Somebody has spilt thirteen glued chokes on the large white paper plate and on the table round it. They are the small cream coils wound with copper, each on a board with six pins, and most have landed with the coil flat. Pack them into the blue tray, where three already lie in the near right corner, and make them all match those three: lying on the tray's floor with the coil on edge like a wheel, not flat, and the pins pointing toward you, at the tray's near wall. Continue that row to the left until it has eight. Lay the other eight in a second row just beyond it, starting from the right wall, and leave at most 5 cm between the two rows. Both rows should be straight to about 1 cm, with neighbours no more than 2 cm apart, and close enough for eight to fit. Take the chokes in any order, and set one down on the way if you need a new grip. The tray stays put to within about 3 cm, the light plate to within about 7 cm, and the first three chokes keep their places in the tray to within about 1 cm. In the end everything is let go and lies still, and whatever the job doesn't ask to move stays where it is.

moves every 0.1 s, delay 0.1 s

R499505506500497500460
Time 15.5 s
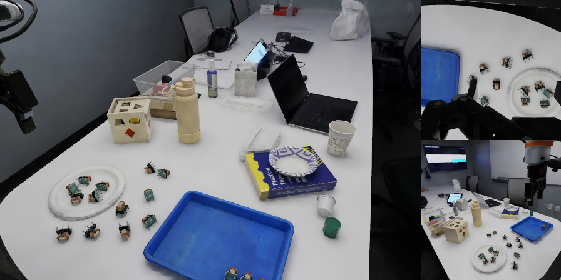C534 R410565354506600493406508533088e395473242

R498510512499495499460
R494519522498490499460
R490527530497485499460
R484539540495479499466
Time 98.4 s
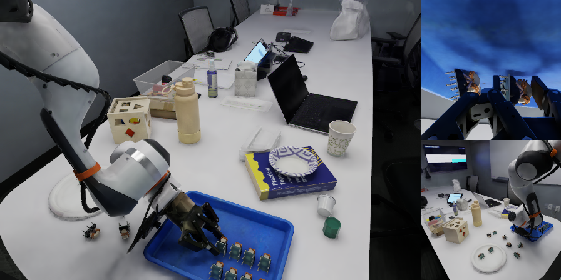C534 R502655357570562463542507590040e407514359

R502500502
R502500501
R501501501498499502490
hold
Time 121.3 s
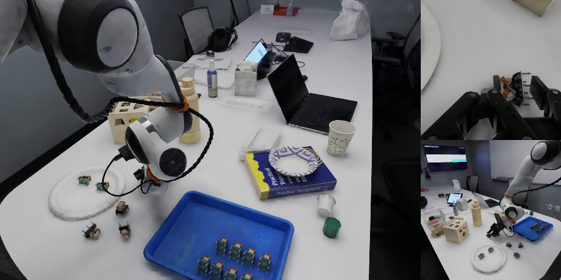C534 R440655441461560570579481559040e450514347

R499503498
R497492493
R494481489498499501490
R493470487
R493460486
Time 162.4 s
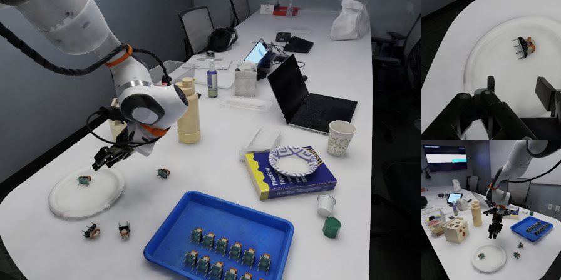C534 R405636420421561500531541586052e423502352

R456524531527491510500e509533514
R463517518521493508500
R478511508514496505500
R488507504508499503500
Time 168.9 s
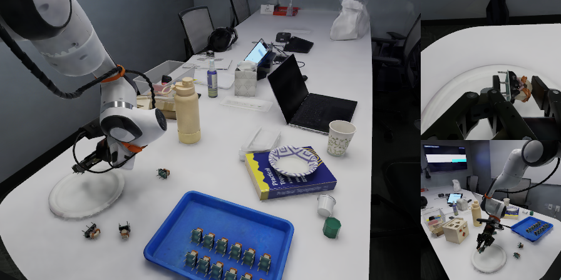C534 R387642427415551507520520596041e423509356

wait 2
R504497495501500496490
R508494489501500492490
R516486479501501484490
R523480471501502478490
R533472460501503470490
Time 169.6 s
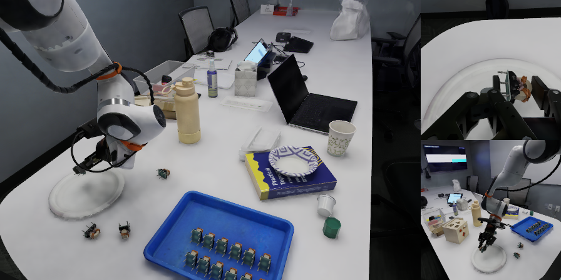C534 R390641424418558507521519596041e421505354

R542467451502504465490
R552467444501505460490
R558469439501505458490
R564475438499505458490
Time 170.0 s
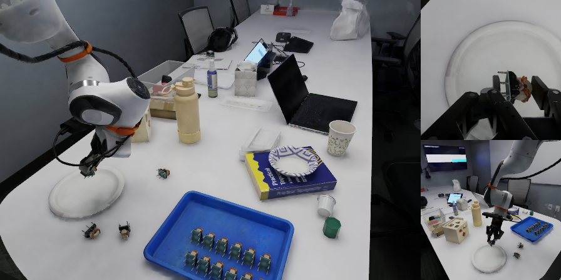C534 R406634410449585510530507595041e412485340

R567481440498505459490
R570489443497504460490
R572494448496504462490
R576502451494503462490
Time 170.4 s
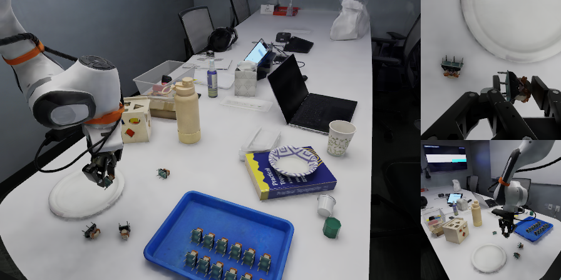C534 R425630393484598507535500594041e406475329

R580509454492503462490
R580512456489502463490
R583515459487501464490
R581518464485500467490e434557545
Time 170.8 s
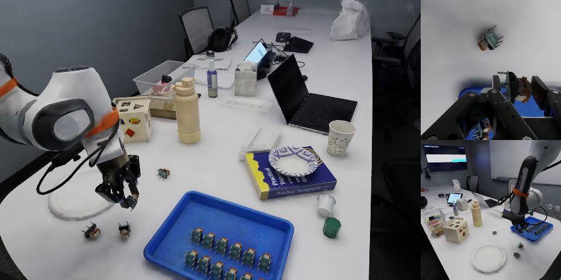C534 R449633372520598492539500592041e395477329

R580519466483500470490
R571520473484500476490
R563519481486500481490
R542515488490500489490
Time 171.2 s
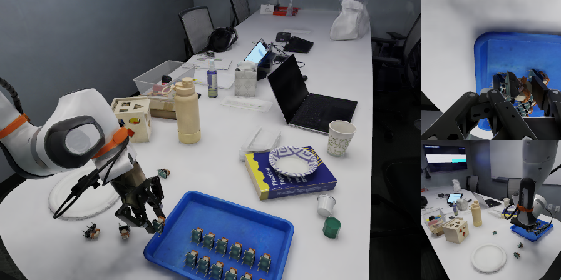C534 R467637358540588476542506590041e383488338

R525513490494501497490
R513510497497500500490
R505509505
R502507509
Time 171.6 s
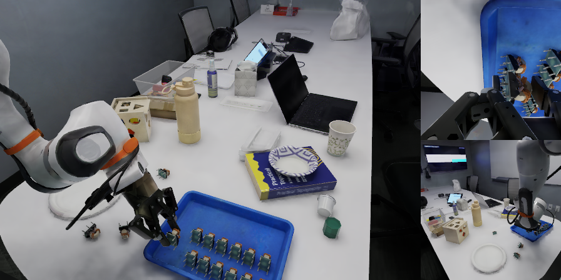C534 R473639352543585470545508589041e381495343

R500507511499497502490
R500507512499497502490
R500507512500497502490
R503511513501497501490
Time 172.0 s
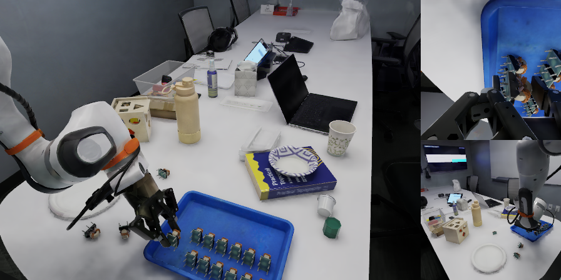C534 R473639353543585470545509589041e382495343

R507515511502497500490
R510522508502497499490
R512527505502497498490
R513530502501497497490
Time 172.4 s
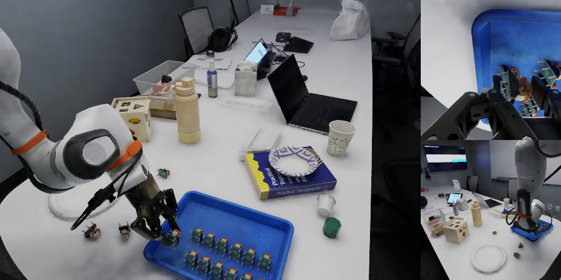C534 R472645356541587472544508589041e385497347

R512530500501498497490
R511526500501498497490
R509521500501499497490
R505515497500500498490
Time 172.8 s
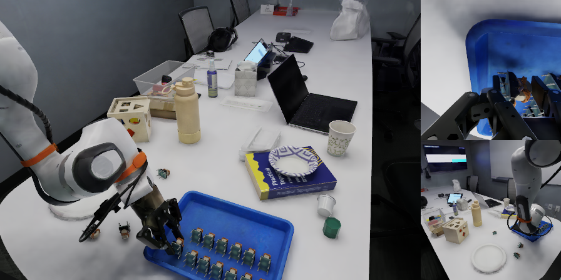C534 R474651355542586472542509590041e388502351

R501510495499501499490
R500506497
R501504498
R501503499
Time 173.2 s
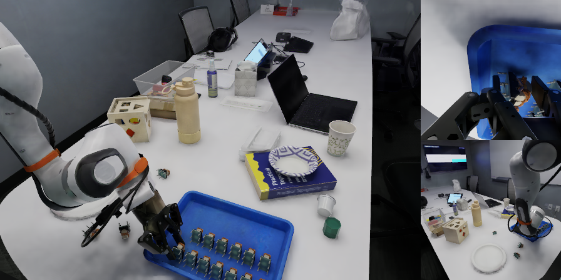C534 R474654354542586470542511590041e389505352

R502502499
R502502499
R502502499
R502503499
R501502500
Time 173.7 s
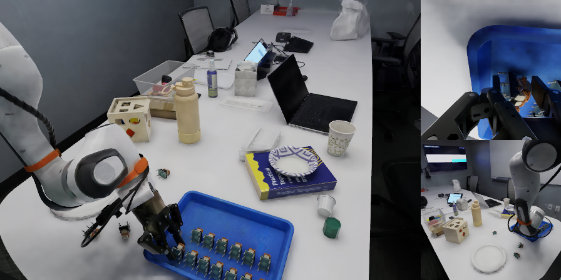C534 R474654353542586470543510590041e389505353

hold
hold
hold
hold
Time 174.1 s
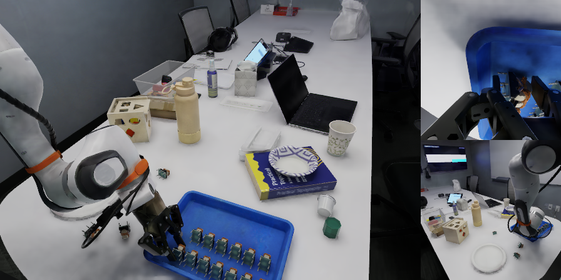C534 R475655353542585470544510589041e388506353

hold
R500499500500499500514
R500499500500499500513
R500499500500499500513
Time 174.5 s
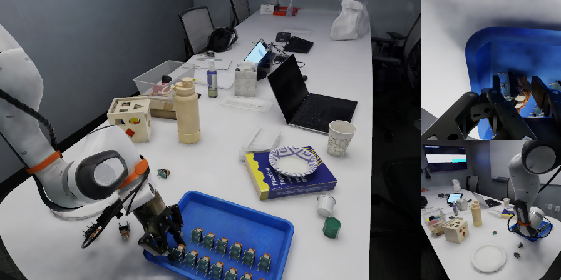C534 R475655353542586470544510589046e388506353

R500499500500499500507
hold
hold
hold
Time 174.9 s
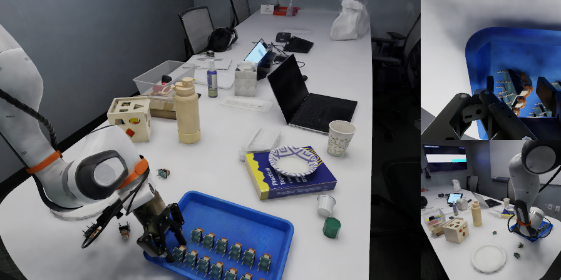C534 R475655354542586470543510590054e388506353

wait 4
R497490498499500501500
R493480497498501502500
R490467500499501503500
R486457503499502505500
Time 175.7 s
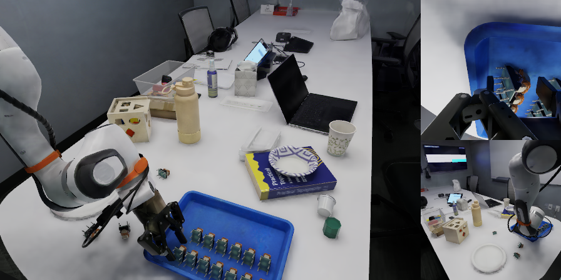C534 R475653354544585470542510590054e387505352

R479454506500506509500
R473455507500509513500
R467463507501514518493
R464470508502518522493
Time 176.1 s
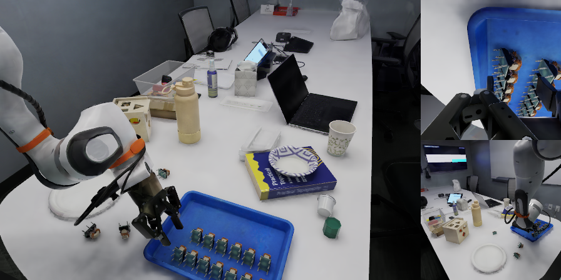C534 R471640357537587468547512587052e386494344

R461473509502524523494
R460473512503529522500
R459476515505533519500
R458480517506534516500
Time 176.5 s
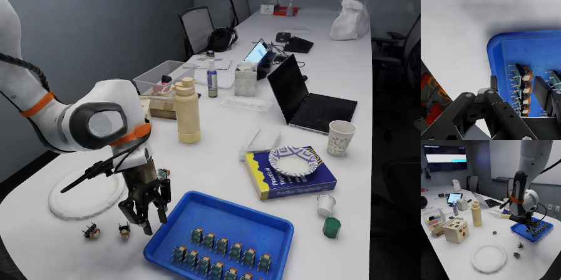C534 R462635358515592465560520577046e392484338

R459488516509534510500
R460495516512534506500
R459504514514533502500
R459510512515532499500
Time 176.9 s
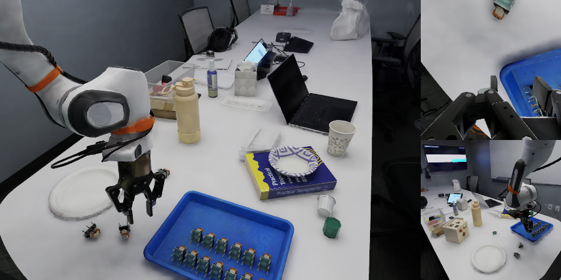C534 R451633363496596473580519557046e397479333

R464514511516528497500
R468516510516524495500
R478516508513520495500
R486516507511517495500
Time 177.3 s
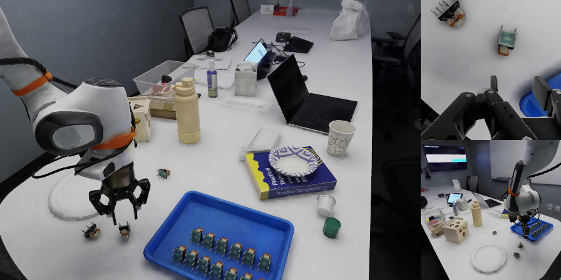C534 R440639367496599490592508537046e396478332

R493512504508513496500
R498510501506510497500
R501506501503506498500
R502503502502504499500
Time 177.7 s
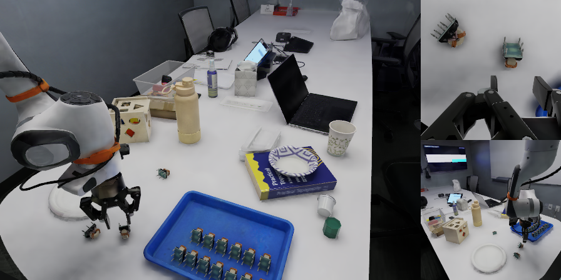C534 R437643367500600499597500525046e396480334

R502501503
R501500504
R501500504
R501500504
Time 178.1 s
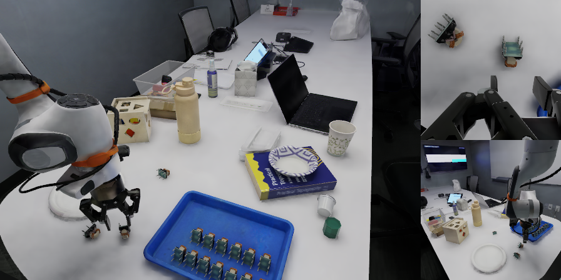C534 R437643366501600499597499524046e396480334

R501500504
R501500505
R500499505
R499499504
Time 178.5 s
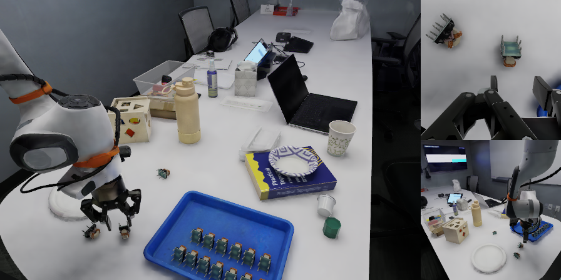C534 R437643367501600500597499523046e397480334

R499499503
hold
hold
hold
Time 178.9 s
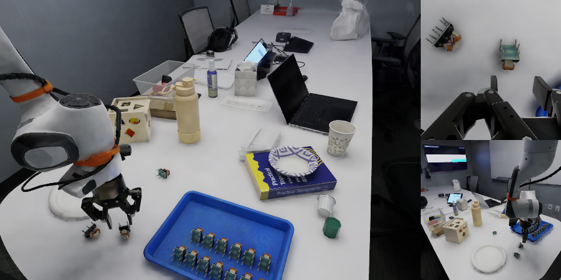C534 R437643368501600500597499523046e397480335

hold
R502508502
R504517504500500499500
R506526505
R508535504498500497500
R509538502498500497500
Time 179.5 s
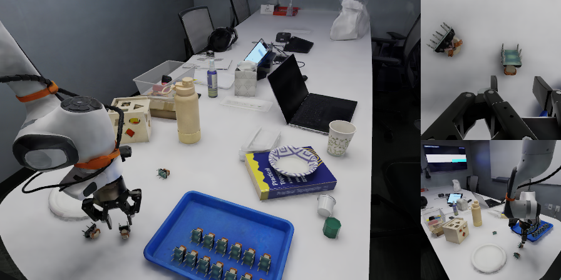C534 R437646369499600502597500523046e398482337

R508539501498500497500
R507534499498499497500
R506527499
R502516497499499499500
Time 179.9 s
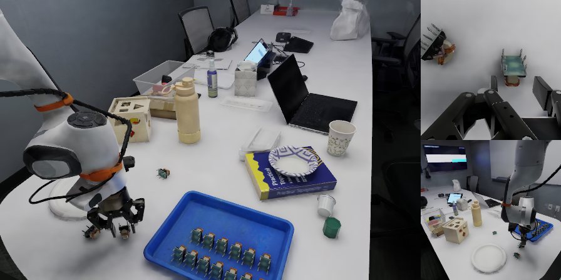C534 R437654369500600501597499523046e398489344

R498507495499500501500
R499503496
R500502497
R500502497
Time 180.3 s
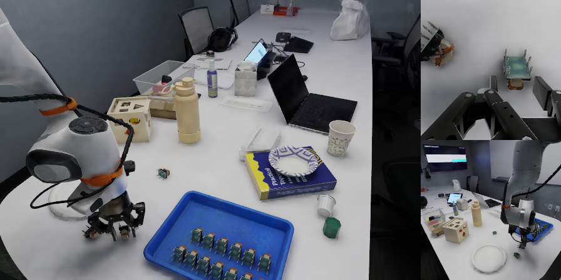C534 R437657368500600500597500523046e398492346

R500502497
R499502497499500501460
R499502497499500501460
R499502497499500501460
R499502497499500501467
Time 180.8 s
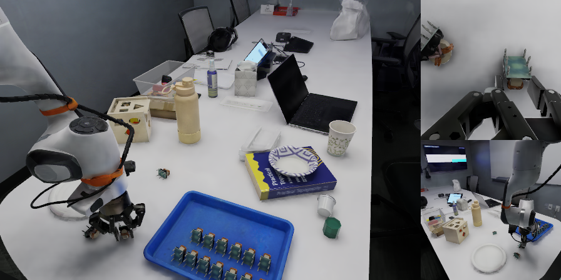C534 R437657368500600500597500523029e398492346

R499502497499500500476
R499502497499500500485
R496489495499500502486
R492477492499500503486
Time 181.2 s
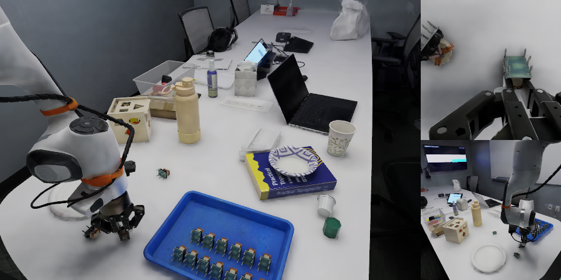C534 R437657368500600500597500523015e399492346

R489466491500501504490
R486457492501502505490
R487456495502502504490
R488459497502503503490
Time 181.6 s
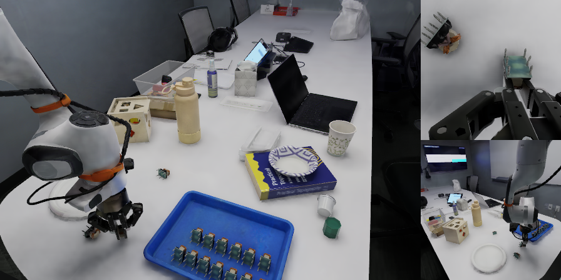C534 R436650366497600499597503524015e399486341

R497473502501502500490
R505486506501502496490
R506494506501502496490
R505497504500502496490
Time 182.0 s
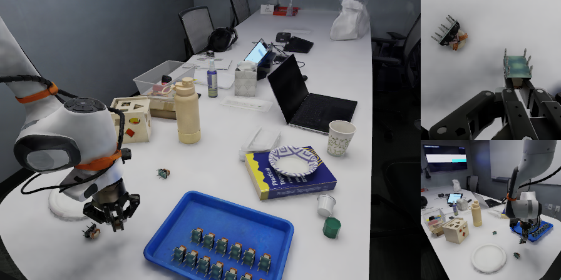C534 R436645367497600500597503524015e400481336

R505497504500501497490
R505497504500501497490e498499499
R505497504500501497490
R504497504501502497490
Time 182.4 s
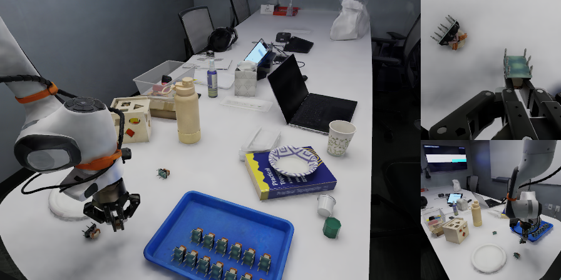C534 R436645367497600499597503524015e400481336

R504497503501502497490
R503498503
R500498502
hold
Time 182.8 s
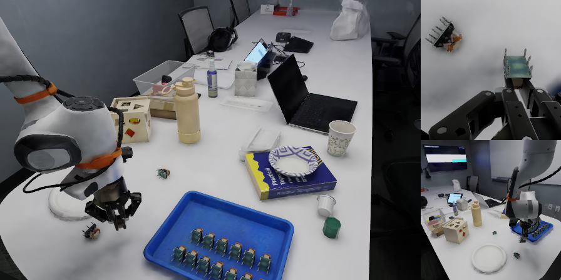C534 R437645367499600500597501523015e399481336

hold
hold
hold
hold
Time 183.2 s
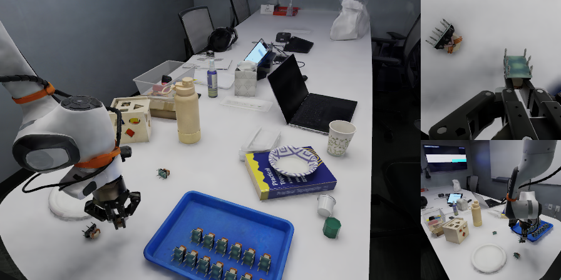C534 R437644368500600500597500523015e399481336

hold
R500494498500496501490
R499488496500491502490
R501481495501482503490
R501475494502474503490
R505471494503462504490
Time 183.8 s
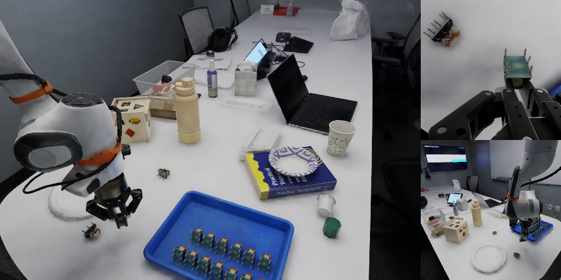C534 R439642368501600499594499535015e400479333

R510469493503453504490
R515471493503445503490
R519474493503440503490
R523481494502436501490
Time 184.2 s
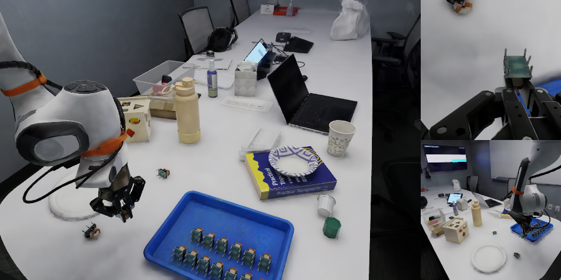C534 R443635367501600500570499572015e404474327

R528486495502434499490
R530493496502434499490
R530499498501434499490
R531510499500434499490
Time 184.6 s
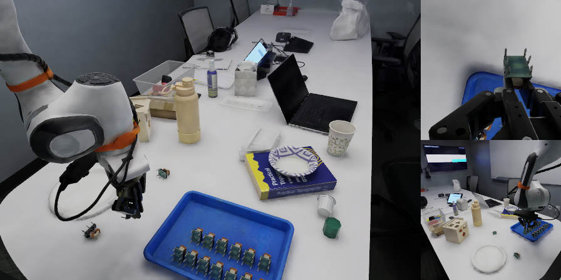C534 R453632366501600502503498600015e412471323

R533518501499434498490
R533523502499436498490
R532528501498437498490
R528529500498445498490
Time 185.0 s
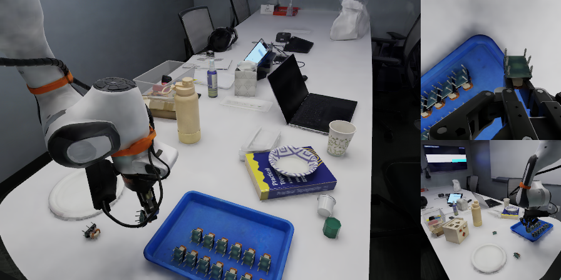C534 R461635365502600503442499582015e421473324

R525528500498452499490
R517521497498463500490
R512513494499471501490
R506508496499481501490e518505498
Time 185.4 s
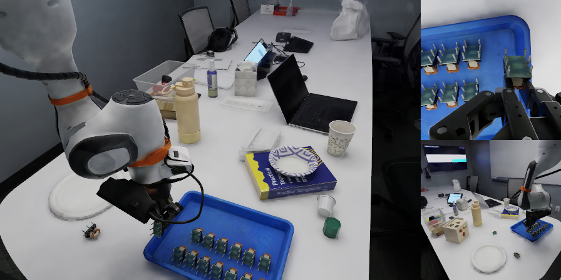C534 R467640363502600502416501555015e428477327

R503505499500489501490
R502504500500494501490
R500504500500497501490
R499504500
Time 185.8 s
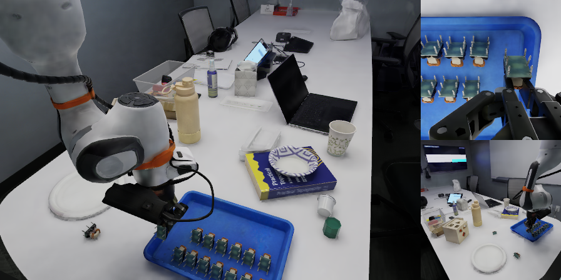C534 R468640363502600501411501545015e431477326

R499504500
R501510500
R503516501501499501490
R505525501
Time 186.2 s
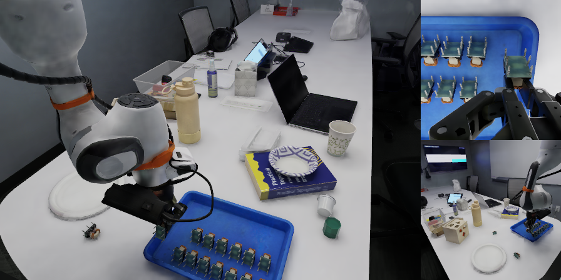C534 R467641363501600502410500544015e433478326

R507532501
R508535501
R507536501
R506530500
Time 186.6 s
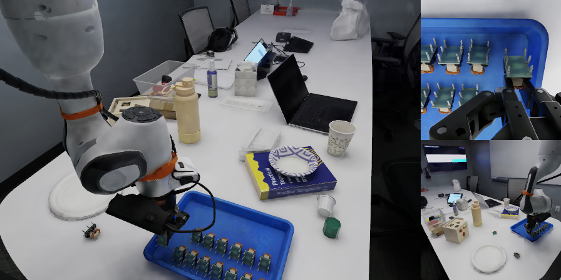C534 R468649362501600502410499544015e440483330

R505524499
R504516498
R503509498499499500490
R503504499e500504504
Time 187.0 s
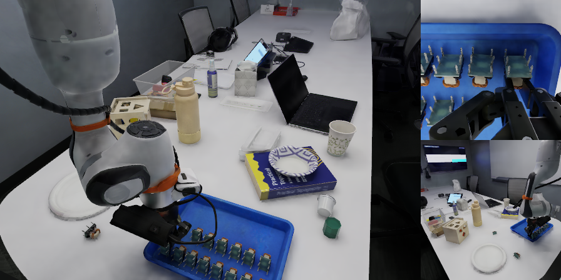C534 R469654361500600502410499544015e444488332

R503502501
R503501501
R502502500
R502502500
R502502500
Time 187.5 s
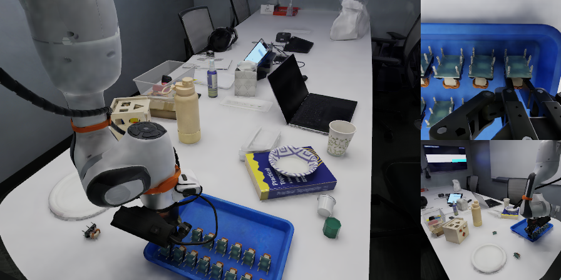C534 R469655361500600502410499543015e444488332

R502502500
R501502499
hold
hold
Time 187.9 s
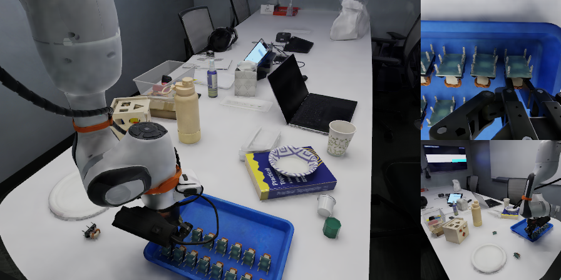C534 R469655361501600502410500543015e444489333

hold
hold
hold
hold
R499499500500500500514
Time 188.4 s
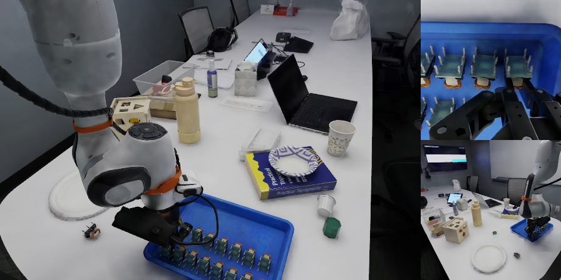C534 R469655361501600501410500543015e444489333

R500499500500500500511
R500499500500500500511
hold
hold
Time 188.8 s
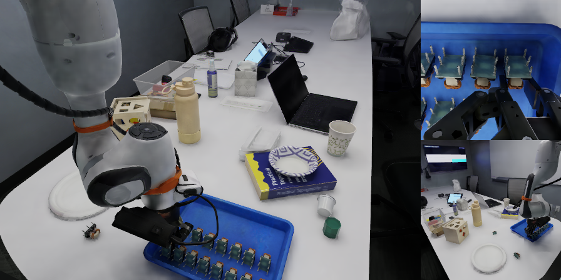C534 R469655361501600501410500543025e444489333

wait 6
R497488497
R494477494499501502500
R492461494499500502500
R491448494500499502500
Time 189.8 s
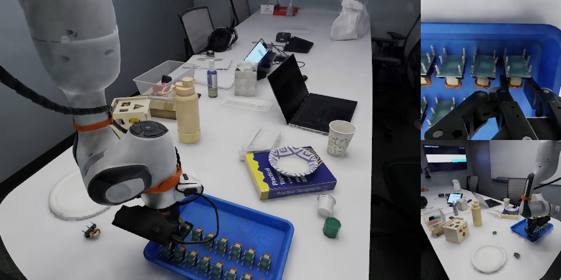C534 R469653361499600500410499543025e441486331

R490445503502494503500
R488447511503489505500
R488459527506482508540
R490471540508477510540
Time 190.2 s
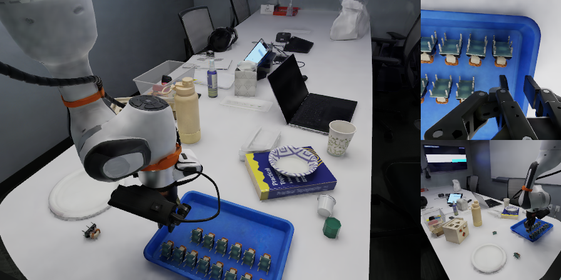C534 R467641365495600502407495537026e435478325

R491485561512471514540
R493495577515467516532
R495503589519464517523
R496509596522463517513
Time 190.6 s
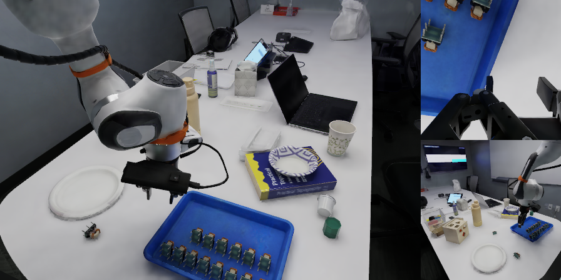C534 R462632385478597511403477501064e439477321

R496518599525463516505
R495524602528464516500
R497530597529466514500
R498533593529469513500
